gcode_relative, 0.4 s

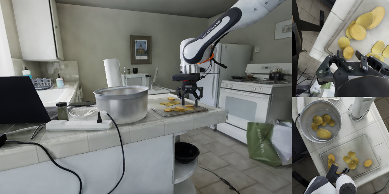R 594 -60 21, -6 0 -100, 98 17 -6, 69. Camera 219 692 243, 67 -71 -21, -73 -68 -3

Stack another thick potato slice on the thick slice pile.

G91 G1 X-0.4 Y0.2 Z-5.7 A-0.1 B-0.1 C-0.1 S69.4
